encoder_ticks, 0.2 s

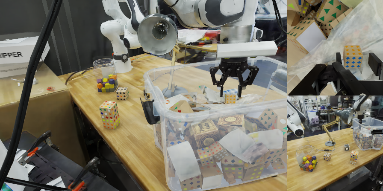R joints -22 41 -16 -87 6 126 -56, 574 -418 194, -6 -8 -100, -30 95 -5, 50. Camera -10 -472 490, 72 51 -48, 54 -84 -7
1800,2513,1868,1060,2114,3485,1406,50

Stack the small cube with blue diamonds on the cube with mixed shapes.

1799,2524,1868,1054,2114,3507,1405,51
